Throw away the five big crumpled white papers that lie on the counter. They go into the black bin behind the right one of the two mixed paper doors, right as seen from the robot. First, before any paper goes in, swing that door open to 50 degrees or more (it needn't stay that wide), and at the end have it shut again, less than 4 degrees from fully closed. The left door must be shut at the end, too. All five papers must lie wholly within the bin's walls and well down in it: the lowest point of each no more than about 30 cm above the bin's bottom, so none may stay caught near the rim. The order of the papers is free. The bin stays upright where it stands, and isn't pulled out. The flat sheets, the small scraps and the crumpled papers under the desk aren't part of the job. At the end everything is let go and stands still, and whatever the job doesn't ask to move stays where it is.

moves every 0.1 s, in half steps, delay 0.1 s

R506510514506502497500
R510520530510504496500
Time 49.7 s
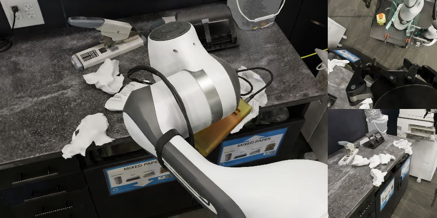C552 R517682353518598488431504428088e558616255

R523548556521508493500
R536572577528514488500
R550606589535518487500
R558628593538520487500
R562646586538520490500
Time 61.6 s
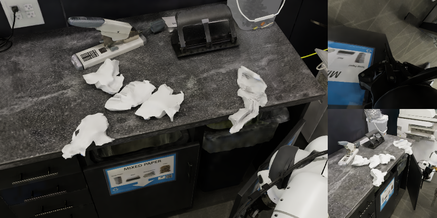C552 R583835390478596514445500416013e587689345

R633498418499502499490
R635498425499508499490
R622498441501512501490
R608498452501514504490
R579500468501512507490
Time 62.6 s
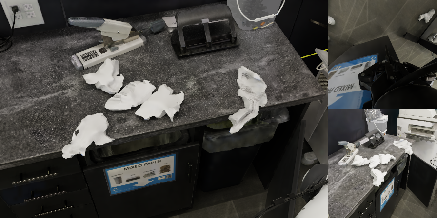C552 R619835372484598515438502421013e601692333

R493500499502504510490
R493500499502504510490
R496500499501502507490
hold
hold
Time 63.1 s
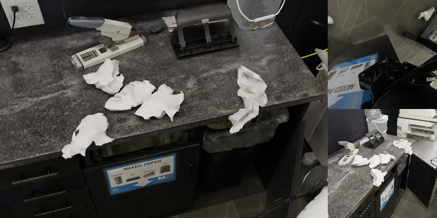C552 R618835372481597515437500422013e602693333

hold
hold
hold
hold
hold
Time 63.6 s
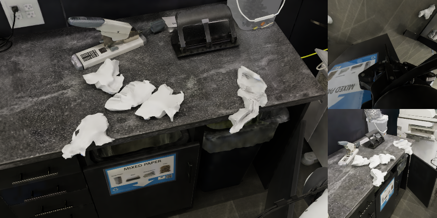C552 R618835372480597516437500422013e603693332

R499500499499498499532
R499500499499498499532
R499500499499498499531
R506504503500500497521
R506504506501502496513
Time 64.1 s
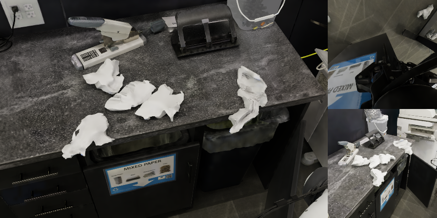C552 R617835371479597515438499422036e603693332

R506504506
R506504506
R506504506
R504502504
R501500504
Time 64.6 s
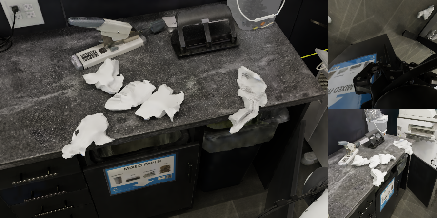C552 R618835371480597515438500422045e603693332

hold
hold
hold
R504482496497502497500
R513466490493502493500
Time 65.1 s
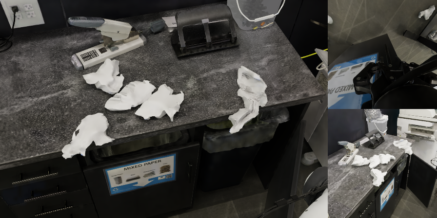C552 R618835372481597516437500422045e602691332

R524434487489506486500
R534408483484510482500
R535378484484514479500
R534358485484516476500
R523342494488522480500
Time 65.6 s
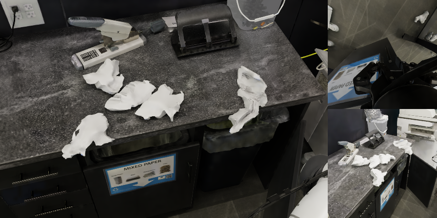C552 R623821371490599510432501427045e596678335

R511332500494528483500
R492326517504534490500
R476324530511538497500
R460332550521542504500
R448340567527544510500
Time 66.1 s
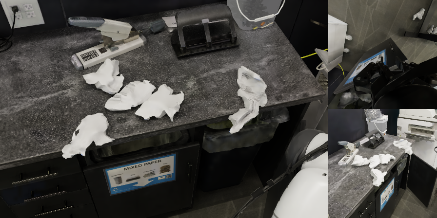C552 R624794376499599514420507441045e585656336

R439352586531546514500
R432364598534546517500
R428376611534546517500
R429386621536546515500
R429396624534548514508
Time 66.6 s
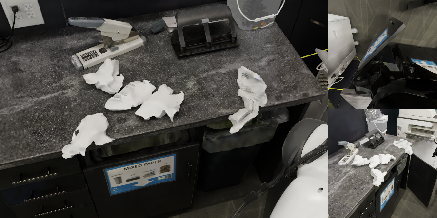C552 R610766397497593537405508471045e576638327

R426402627533548512508
R429416610530544510511
R433428594526540508505
R447446566520532505510
R462458544516526504506
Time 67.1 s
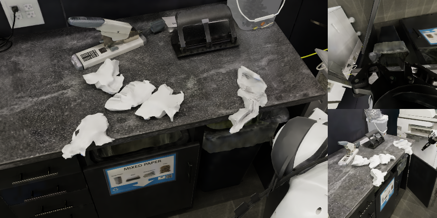C552 R596753417502585553400504497059e569630321

R479468524513518501509
R492474511508514500505
R492476509510510498509
R487474513510510498505
R475470517511510497509
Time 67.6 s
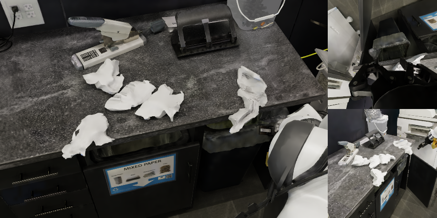C552 R590750422507582557401500512074e563625317

R462464522514512497505
R456460522516512496509
R455460520517512497505
R454460516518512496509
R456460516518514496505
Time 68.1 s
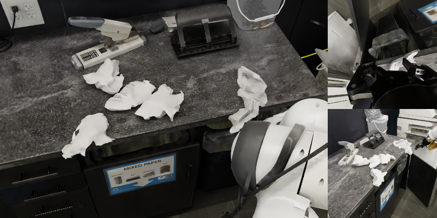C552 R581749422512580559403498523084e550623318

R456460513520514494500
R452460515520514491500
R446460515521514490500
R442460516523514488500
R439466519525514486500
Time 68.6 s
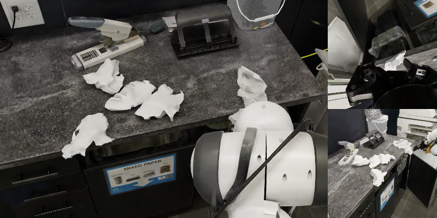C552 R568748418521576562407495537088e533623317

R442470522529514481500
R454476533531510477500
R464482543532506473500e380570542
R485482555531502474500
R495484565529500476500
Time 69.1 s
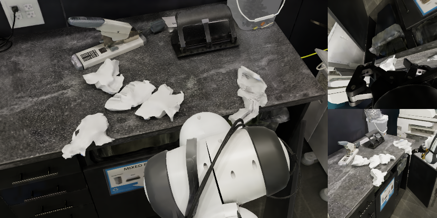C552 R558750414532568566411498545088e517627318

R498478568525498483500
R495472568521496487500
R489466568520494491500
R485462564518494493500
R485462561517494494500
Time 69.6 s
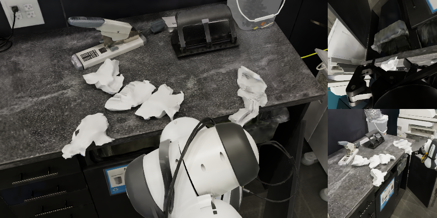C552 R559752415536564568411501546088e510633322

R484462560517494494500
R488470552514496497500
R491480538508496497500
R496490524
R502496510
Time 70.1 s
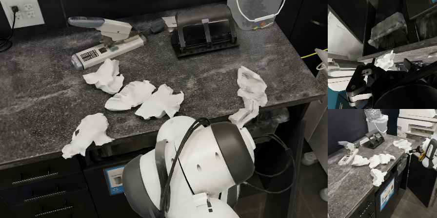C552 R557747422536558573410500544088e509635323

hold
R501500496e496500499
R499500496e496500496
R497500494
R496500496
R496502496
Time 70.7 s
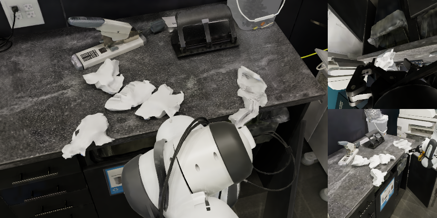C552 R558747423536557574410500544088e508635324

R496504496
R497504494
R500504494
R500504494
R500504497
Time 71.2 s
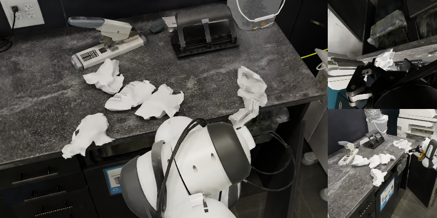C552 R557747422536557574410500543088e507635323

hold
hold
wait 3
R504506513
R509514523
R517526537
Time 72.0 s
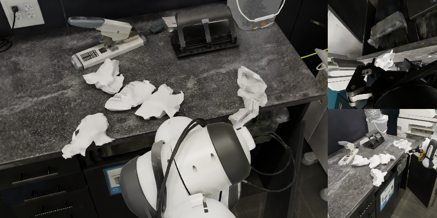C552 R557748422535558573410500543088e507636324

R527536552503502500500e491552550
R530542558e488562555
R529546559
R525542552
R519536546
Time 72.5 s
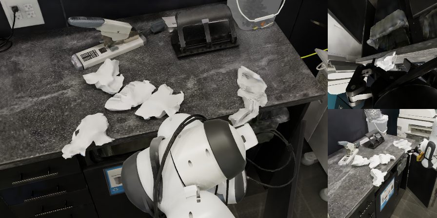C552 R562753429536558573410499544088e507641329

R512528537
R506522528
R503516520
R500514514e496516510
R499512510e497512509
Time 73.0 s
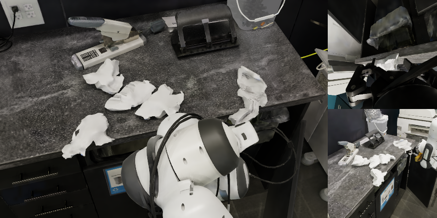C552 R563755432536558573410500544088e506646333

R500510508
R503508508500500500460
R503506508500500500460
R501506507500500500460
R501504504500500500460
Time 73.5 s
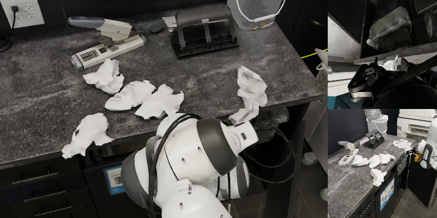C552 R563756433536558573410500544071e506647334

R500502500500500500460
R499502499500500500460
R499500499500500500460
R499500499500500500463
R499500499500500500463
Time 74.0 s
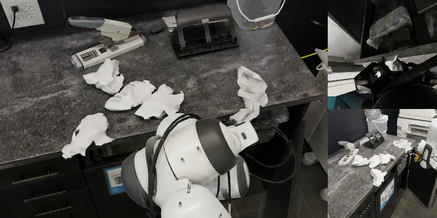C552 R563756434536558573410500544038e506648334

R499500499500500500463
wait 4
R499490499
R500480497
R499464496
R500448494
R500440492
R498442487
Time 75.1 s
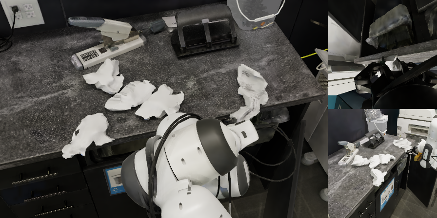C552 R563754435536557574410499544037e506647333

R498458482
R498472479
R500482477
R500488480
R501488482
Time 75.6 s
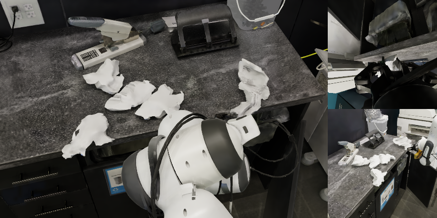C552 R563749435536557574410499544037e507642330

R500488486
R498490490
R500492494
R501496499
hold
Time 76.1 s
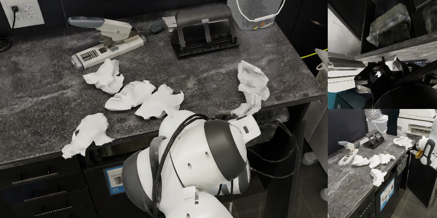C552 R563747433536558573410500544037e507640328

R503500503
R503502503
R501502504
R501502504
R501502504
R500502503
R500502503
R500502503
R500502503
R500502503
R500502503
R500502503
R499502504
R499500504
